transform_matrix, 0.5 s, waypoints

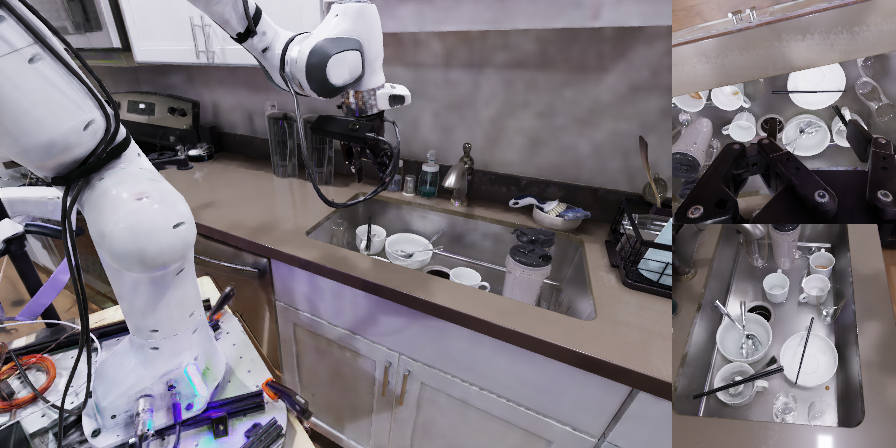R 463 29 217, 21 4 -98, -20 98 0, 67. Camera -12 -485 486, 51 71 -47, 81 -59 -1
matrix: -0.957 -0.200 0.211 0.463 -0.196 0.980 0.040 0.029 -0.215 -0.003 -0.977 0.217; gripper: 0.067

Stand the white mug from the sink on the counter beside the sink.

matrix: -0.920 -0.319 0.226 0.600 -0.326 0.945 0.006 -0.007 -0.215 -0.068 -0.974 0.118; gripper: 0.054
